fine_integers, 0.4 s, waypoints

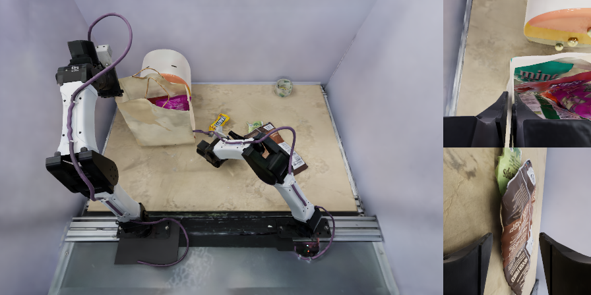R 354 -108 45, 73 -62 -29, 8 -34 94, 57. L 438 389 285, 68 11 -73, 18 -98 2, 4. Camera -108 12 857, 48 0 -88, 0 -100 0
35395,-10771,4460,18269,6250,7410,5736,43782,38940,28545,-28645,-2748,-11462,428

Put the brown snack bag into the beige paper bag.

37419,-14953,3918,18272,6317,7494,5630,43782,38940,28545,-28645,-2748,-11461,0
